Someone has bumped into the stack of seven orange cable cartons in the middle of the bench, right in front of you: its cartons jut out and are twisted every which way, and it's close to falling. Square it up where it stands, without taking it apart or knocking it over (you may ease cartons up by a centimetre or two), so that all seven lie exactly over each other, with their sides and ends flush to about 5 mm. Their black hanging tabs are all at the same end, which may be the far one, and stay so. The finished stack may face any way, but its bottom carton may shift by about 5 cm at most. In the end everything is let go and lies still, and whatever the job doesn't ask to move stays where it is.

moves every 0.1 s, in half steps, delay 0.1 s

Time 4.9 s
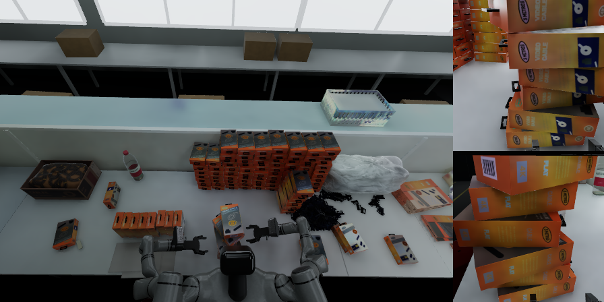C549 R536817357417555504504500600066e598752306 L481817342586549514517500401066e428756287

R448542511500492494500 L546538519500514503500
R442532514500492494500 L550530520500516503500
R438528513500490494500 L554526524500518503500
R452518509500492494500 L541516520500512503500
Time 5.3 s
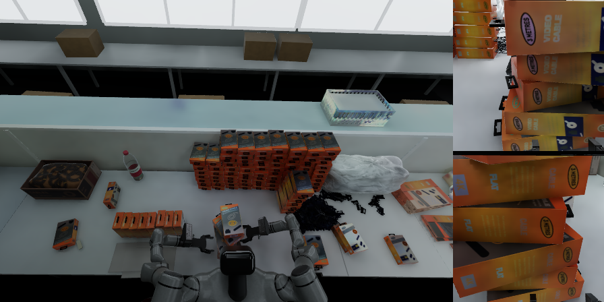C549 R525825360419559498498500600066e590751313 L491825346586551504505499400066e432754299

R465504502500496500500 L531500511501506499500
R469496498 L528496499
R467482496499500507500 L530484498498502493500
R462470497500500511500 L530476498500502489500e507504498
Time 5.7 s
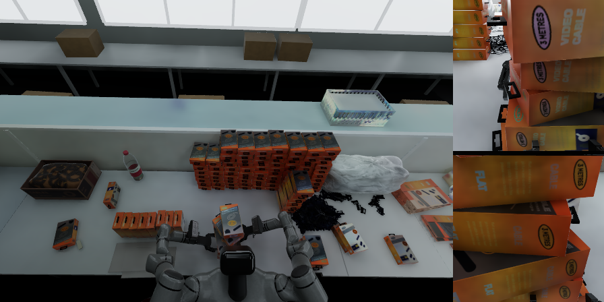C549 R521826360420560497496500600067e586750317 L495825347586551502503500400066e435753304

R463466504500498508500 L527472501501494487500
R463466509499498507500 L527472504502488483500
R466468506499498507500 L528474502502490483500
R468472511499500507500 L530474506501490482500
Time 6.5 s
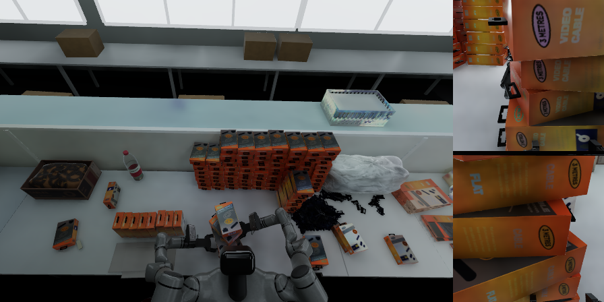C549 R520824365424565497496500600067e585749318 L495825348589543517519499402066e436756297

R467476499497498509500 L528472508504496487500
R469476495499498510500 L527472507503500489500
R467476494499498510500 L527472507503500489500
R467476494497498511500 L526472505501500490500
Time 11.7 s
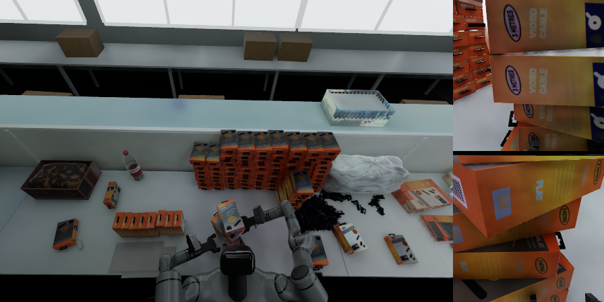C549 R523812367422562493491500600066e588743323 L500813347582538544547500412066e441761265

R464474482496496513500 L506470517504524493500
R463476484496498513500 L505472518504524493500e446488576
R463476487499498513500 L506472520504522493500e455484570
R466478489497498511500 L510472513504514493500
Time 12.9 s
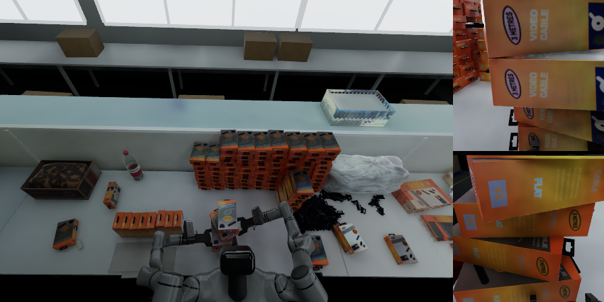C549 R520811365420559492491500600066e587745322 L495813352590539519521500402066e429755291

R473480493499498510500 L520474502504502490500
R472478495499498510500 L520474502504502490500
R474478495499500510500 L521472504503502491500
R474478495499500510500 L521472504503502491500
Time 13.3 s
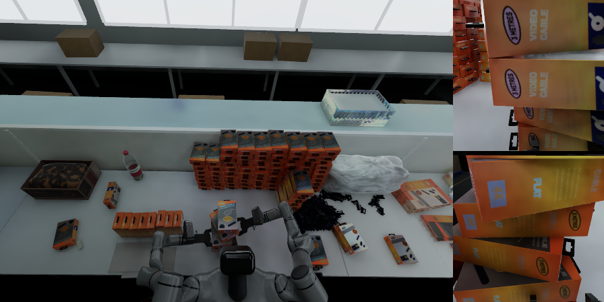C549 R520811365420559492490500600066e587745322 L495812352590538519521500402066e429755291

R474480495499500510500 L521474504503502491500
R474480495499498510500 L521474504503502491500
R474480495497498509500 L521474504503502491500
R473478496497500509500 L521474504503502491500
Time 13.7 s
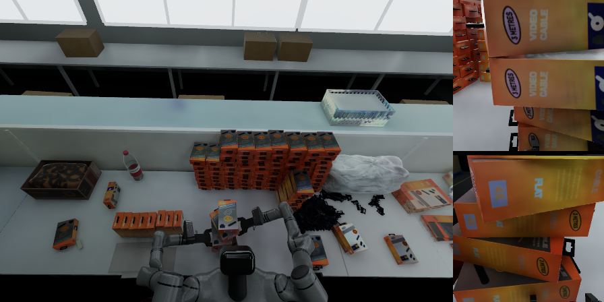C549 R520812365420559492490500600066e587745322 L495812352590538519521500402066e429755291

R474478495499500510500 L521474504503502491500
R474478495499498510500 L521474504503502491500
R474480495499498510500 L521474504503502491500
R473478496499500510500 L521474504503502491500
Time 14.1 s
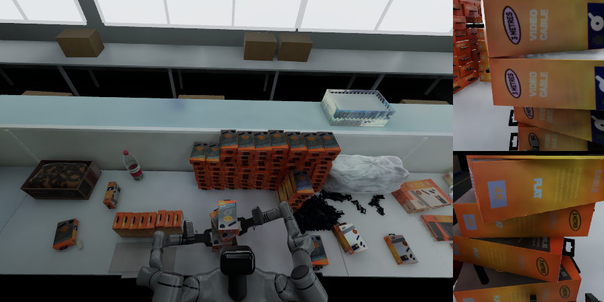C549 R520812365420559492490500599066e587745322 L495813352590539519521500402066e429755291

R474478495499500510500 L521474504503502491500
R474478495499500510500 L521474504503502491500
R474478495497498509500 L521474504503502491500
R474480495497498509500 L521474504503502491500
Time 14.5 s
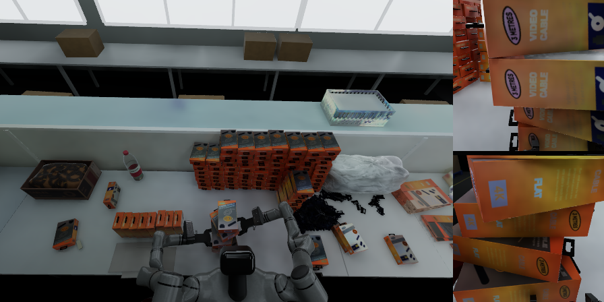C549 R520812365420559492490500600066e587745322 L495813352590539519521500402066e429755291

R473478496499498510500 L521474504503502491500
R474478495499500510500 L521474504503502491500
R474478495499500510500 L521472504503502491500
R474478495499500510500 L521474504503502491500
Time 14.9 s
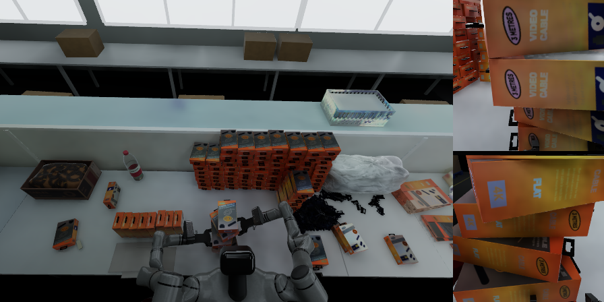C549 R520811365419559492490500600066e587745322 L495813352590539519521500402066e429755291

R474480495499500510500 L521474504503502491500
R474480495499498510500 L521474504503502491500
R473480496499498510500 L521474504503502491500
R473478496497500509500 L521474504503500491500
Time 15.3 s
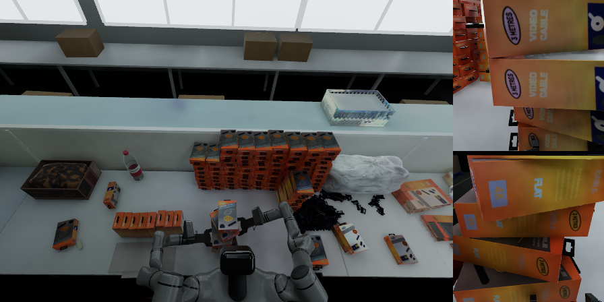C549 R520812365419559492490500600066e587745322 L495813352590539519521500402066e429755291

R473476496497500509500 L521472504503500491500
R474478495499498510500 L521474504503502491500
R476480493499498510500 L523474502503502491500
R474478495499500510500 L523474502503502491500
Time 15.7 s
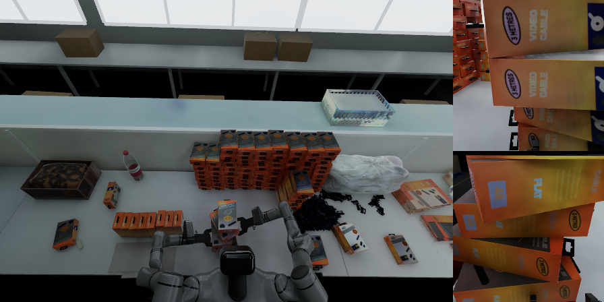C549 R519812365419559492490500600066e587745322 L495813352590539519521500402066e429755291

R474478495499500510500 L521474504504502490500
R474478495499498510500 L521474504504502490500
R474480495497498509500 L523474502501502490500
R474478495499498507500 L523472502501502490500
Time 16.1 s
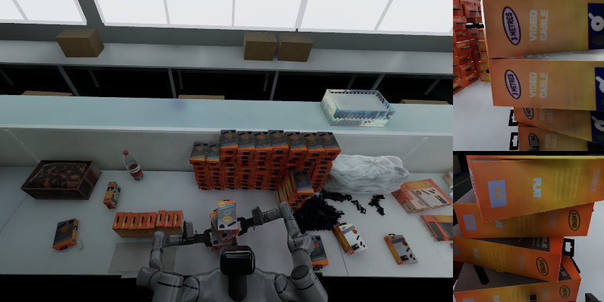C549 R519812365419558492490500600066e587745322 L495813352590538520521500402066e429755291

R474478495500500508500 L524472504503502491500
R476478493499500510500 L524472504503502491500
R476482493497500509500 L523474502503502491500
R474480495497498509500 L523474502503502491500
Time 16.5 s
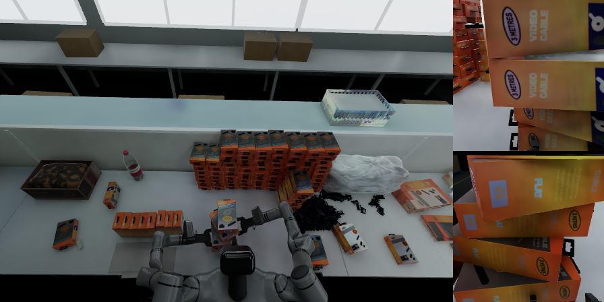C549 R520811365420559493491500600066e588745322 L495812352590539520521500402066e429755291

R474480495499498510500 L521474504503502491500
R474478495499498510500 L521474504503502491500
R474478495499500510500 L521472504503502491500
R474478495499500510500 L521472504503502491500
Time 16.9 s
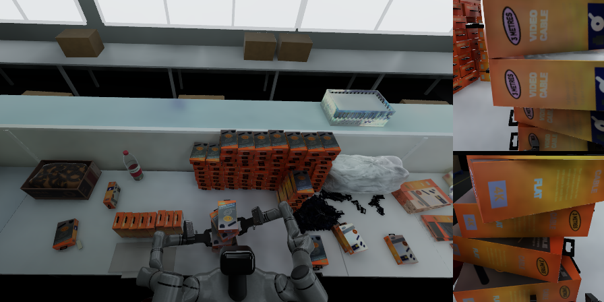C549 R520811365420559492490500600066e587745322 L495812352590539519521500402066e429755291

R474480495499500510500 L521474504503502491500
R474480495497498509500 L521474504503502491500
R473480493497498509500 L521474504503502491500
R474478495499498510500 L521474504504502490500
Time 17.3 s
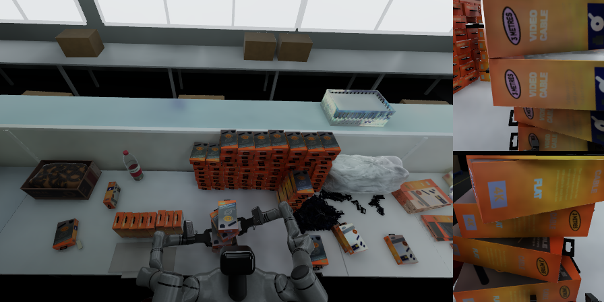C549 R520812365420559492490500600066e587745322 L495813352590539519521500402066e429755291

R474478495499500510500 L521474504504502490500
R474478495499500510500 L521472504501502490500
R474480495499498510500 L523472502501502490500
R474480495497498509500 L523472502503502491500
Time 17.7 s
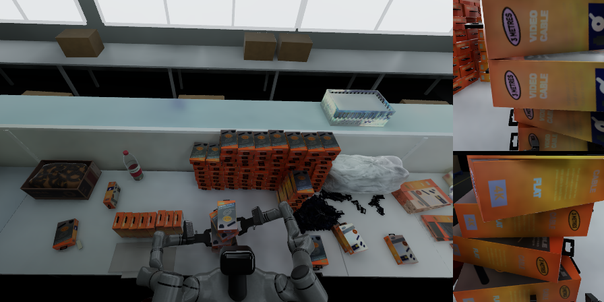C549 R520812365419559492490500600066e587745322 L495813352590538519521500402066e429755291

R474478495497500509500 L521474504503502491500
R474478495499500510500 L521474504503502491500
R474480495499498510500 L523474502503502491500
R474480495499498510500 L523474502503502491500
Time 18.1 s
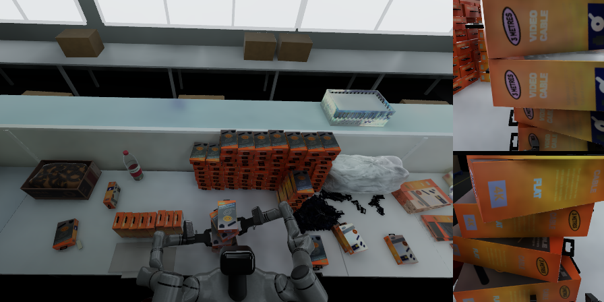C549 R520812365419559492490500600066e587745322 L495813352590538519521500402066e429755291

R474478495499500510500 L521474504503502491500
R474478495499500510500 L521474504503502491500
R474478495497498509500 L521474504503502491500
R474478495497498509500 L521474504503502491500
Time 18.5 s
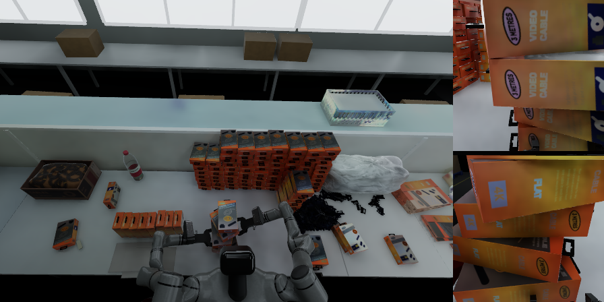C549 R520812365419559492490500600066e587745322 L495813352590538519521500402066e429755291

R474478495500498508500 L521474504503502491500
R474478495500500508500 L521474504503502491500
R474480495499500510500 L521474504503502491500
R474482495499500510500 L521474504503502491500
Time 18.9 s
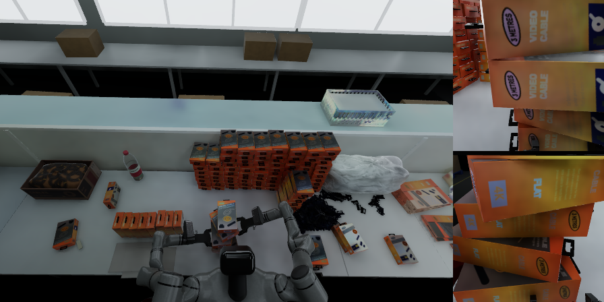C549 R520811365419559492490500600066e587745322 L495813352590538519521500402066e429755291

R474480495497498509500 L521474504503502491500
R474480495497498509500 L521474504503502491500
R473478496499498510500 L521474504503502491500
R474478498499500510500 L523472505503500491500
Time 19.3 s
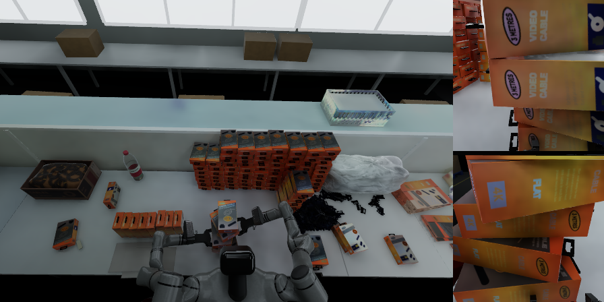C549 R520812365420559492490500599066e587745322 L495813352590538519521500402066e429755291

R475478501499500510500 L523470508503498491500
R479490502499500507500 L519484507503498491500
R484500502499500504500 L514498505501500493500
R497500506500502500500 L501500504500500497500
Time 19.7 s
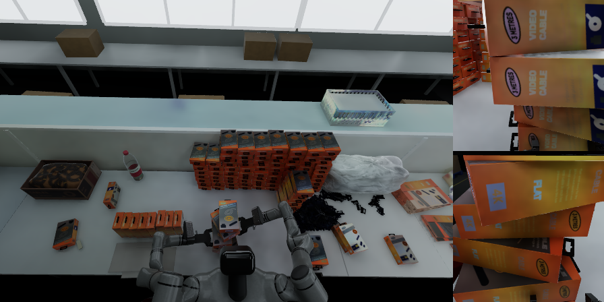C549 R520812366419559492490500600066e587744323 L495813352591537520522500402066e429755291

R510504510500504497500 L492504503499498501500
R511482503500502508500 L466490509499500501500
R511458491500500517500 L444476512500504500500
R508456489499500516500 L444470515
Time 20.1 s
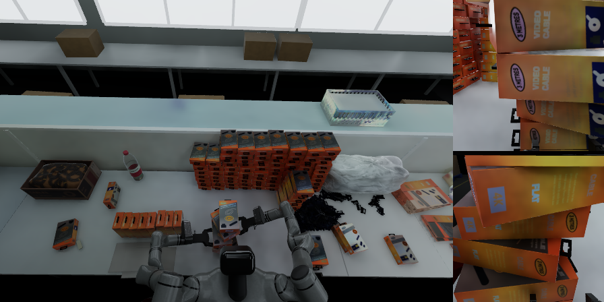C549 R521807365416553492491500600067e588744323 L488810353591537519521499402066e426752295

R498452484498500517500 L466454520501506501500
R488438480498498523500 L479436527501508501500
R484432476498498526500 L484426534503508500500
R484432476496498524500 L482428533501508501500
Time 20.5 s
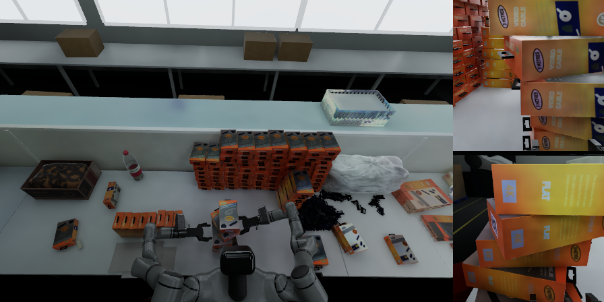C549 R519796362409541490489500599067e590746320 L484800358592537515516499401066e423747301

R471456475496498524500 L495438534503508500500
R458478474498500523500 L508450535503508500500
R461492480497500514500 L517472519
R471496489499498507500 L521486507501502499500
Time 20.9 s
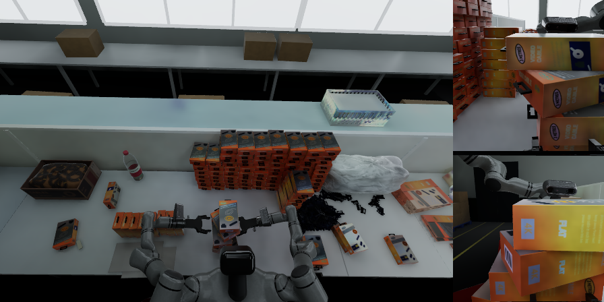C549 R513790357405528489488500599067e589748317 L485790363592538510511500401066e421743307

R480488498500498506500 L517490500501502496500
R482478496500498506500 L517484500
R488476489500506506500 L521480498
R493476482502514507500 L524478495503502494500
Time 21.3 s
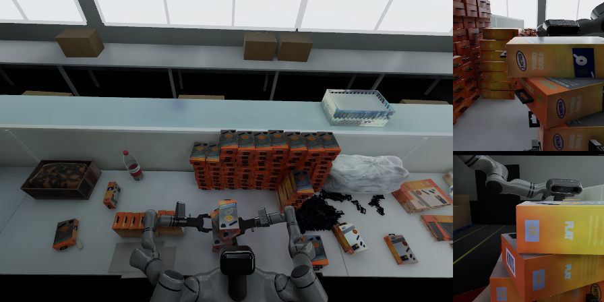C549 R512789356405529490490501599067e589751313 L486789363592538510511500401066e421743306

R497480477502520507500 L527482492501504493500
R498484476502520507500 L530486492501504493500
R498486479502518507500 L530486492500504494500
R493488485499512507500 L525488494500502494500
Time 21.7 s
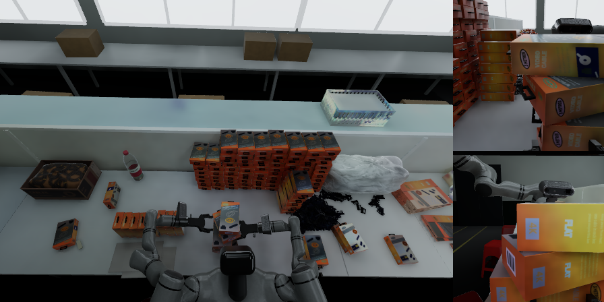C549 R514788352404528504504500600067e591758298 L488788363592538510510500401066e421744305

R490488487500508506500e509508462 L523488494500502494500
R491486486500510506500e513506457 L522488491498504493500
R495480485502512507500 L528484491500504492500
R496482487502512507500 L528484491500504494500
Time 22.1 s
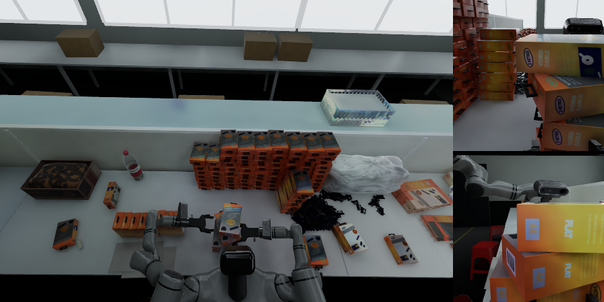C549 R516788350405528513513500599067e592760287 L490789362592538510510500401066e422745305

R493484487500512506500 L527486490500504494500
R490486490500506506500e509498470 L522486488500504494500
R487486496500502506500e513496490 L520486491500504494500
R489482497502500507500 L520484491498504493500
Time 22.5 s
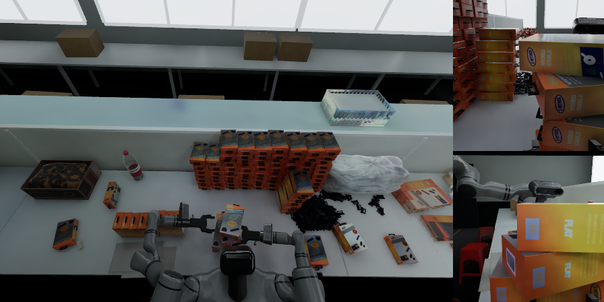C549 R516789348406528517518500598067e593760282 L490789362592539510511500401066e422745304

R487482499503498506500 L520484491498504493500
R487482499500498506500 L518484490500504494500
R487482499500498506500 L518484490500504494500
R486482497503498506500 L518486490501504493500
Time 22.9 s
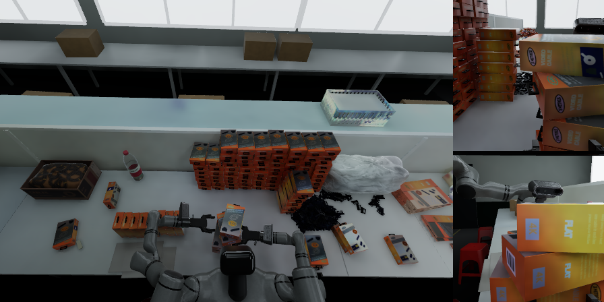C549 R516788348406528517518500598067e593760282 L490789362592538510511500401066e422745304

R486482497503498506500 L518486490500504492500
R486482497502498507500 L518486490498504493500
R486482497502498507500 L517484491500504494500
R486482497500498506500 L518484493500504494500
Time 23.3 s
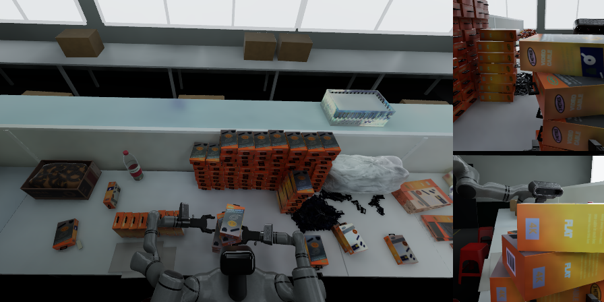C549 R516789348405528517518500598067e593760282 L490789362592538510511500401066e422745304

R484482499 L517484491500504494500
R484482499503498506500 L517484491500504494500
R486482497503498506500 L517484491500504494500
R486482497503498506500 L517484491500504494500
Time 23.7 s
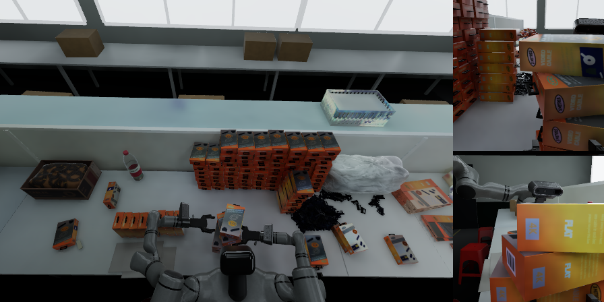C549 R516788348405528517518500598067e593760281 L490789362592538510511500401066e422745304

R486484497500498506500 L517486491500504494500
R486484495500500506500 L518486490500504494500
R486484492503502506500 L520486485500504494500
R489494495501502504500 L515494490500504494500
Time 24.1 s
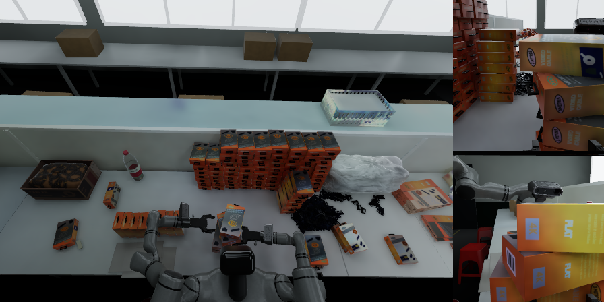C549 R517788348406528518519500598067e594760281 L491789362592538510511501401066e422745304

R491506497e514496497 L513504493
R500506500499500501500e523492500 L503504500499500499500
R510502501499502499500 L494504503
R516518498500500494500 L483522500500494500500
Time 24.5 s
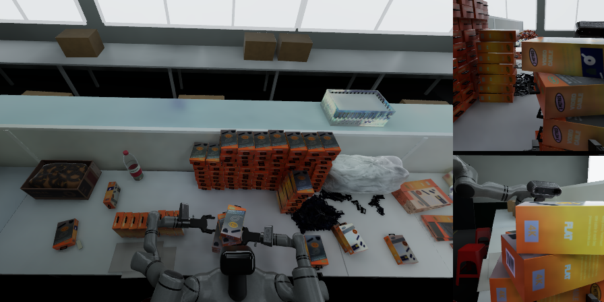C549 R517790348406528519520500598067e596759280 L490790362592537510511500401066e422746304

R521536498498500493500 L476536499500490500500
R514544497497500492500 L482542499497490500500
R507542498498498490500 L490542499499490501500
R494536503498498490500e509496511 L503534500500490500500
